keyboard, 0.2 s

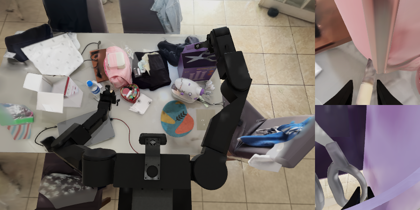R 319 909 668, 16 91 38, -18 -35 92, 9. L -313 1155 491, 3 55 83, 99 11 -11, 29. Camera 1172, 0 95 32, 100 0 0

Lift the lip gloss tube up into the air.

R> r1 x9 L> f2
